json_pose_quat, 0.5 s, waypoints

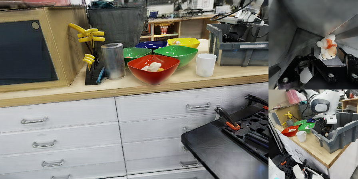R 450 -212 36, 12 32 -94, 96 -28 3, 62. Camera -103 572 305, 81 -33 -48, -42 -91 -7
{"arm": {"position": [0.450, -0.212, 0.036], "rotation": [0.090, -0.786, -0.594, -0.147], "gripper": 0.062}}

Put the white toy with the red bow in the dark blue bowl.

{"arm": {"position": [0.456, -0.215, 0.029], "rotation": [0.082, -0.781, -0.599, -0.154], "gripper": 0.022}}
